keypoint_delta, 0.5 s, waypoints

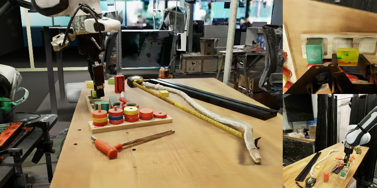R -123 205 760, 10 99 2, -30 1 96, 33. Camera 265, 0 27 96, 100 0 0

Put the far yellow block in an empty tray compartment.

R502521500490500531509499468
